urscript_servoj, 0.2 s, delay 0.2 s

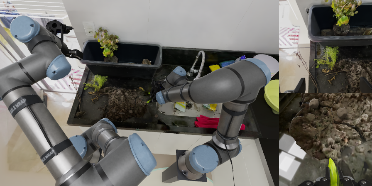R joints -61 -113 -126 -27 125 -84, 410 -56 17, -23 53 -82, 92 40 0, 14. L joints -45 -52 -109 -86 70 42, 372 359 443, 50 2 -86, -2 -100 -3, 87. Camera -159 -3 993, 54 3 -84, 7 -100 1
servoj([-1.0649, -1.9679, -2.2060, -0.4768, 2.1798, -1.4663]) # right
rq_move(214) # right
servoj([-0.7867, -0.9110, -1.9079, -1.4940, 1.2226, 0.7337]) # left
rq_move(0) # left

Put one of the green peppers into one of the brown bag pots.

servoj([-1.0554, -1.9146, -2.1980, -0.5310, 2.1790, -1.4552]) # right
rq_move(213) # right
